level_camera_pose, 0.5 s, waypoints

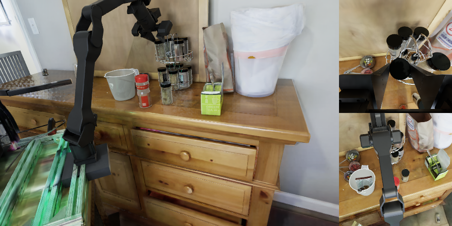R -60 112 944, 34 77 55, 85 0 -53, 40. Camera 347, -4 46 89, 100 9 0
R485528486534577555585500447040

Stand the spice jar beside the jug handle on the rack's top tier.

R485529486533578554585500447034
